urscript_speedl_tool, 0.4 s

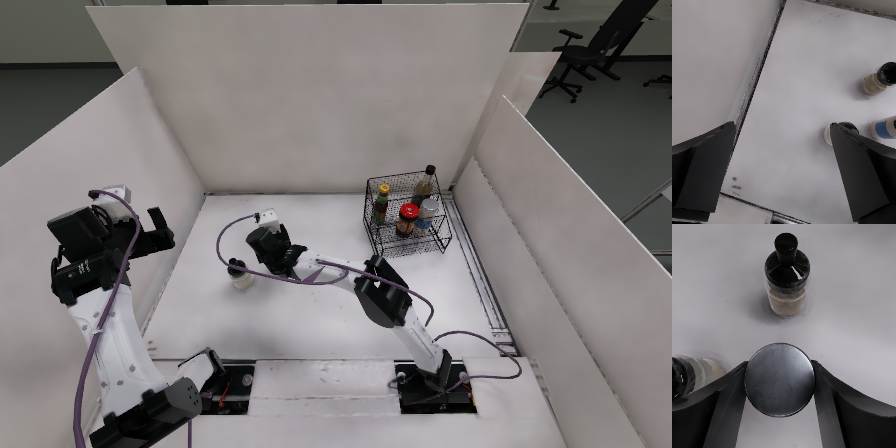R -215 710 493, -32 48 82, 93 -1 37, 58. L -466 512 381, -25 46 85, 96 0 28, 92. Camera 850, -1 77 63, 100 1 0

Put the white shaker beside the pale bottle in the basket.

speedl(in_tool([0.077, 0.004, -0.044, -0.02, -0.01, 0.01]), a=5) # right
rq_move(208) # right
speedl(in_tool([0.000, 0.000, 0.000, 0.00, 0.00, 0.00]), a=5) # left
rq_move(0) # left
